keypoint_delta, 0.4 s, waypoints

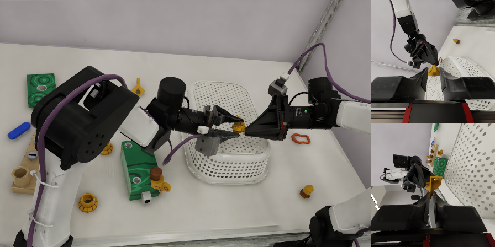R 266 556 549, -96 27 9, 28 93 23, 11. L 231 551 542, 99 0 -13, -6 88 -47, 33. Camera 731, 14 71 69, 98 -19 0

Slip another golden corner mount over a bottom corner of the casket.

R500501501503509501497488496 L499504500500495502500504497
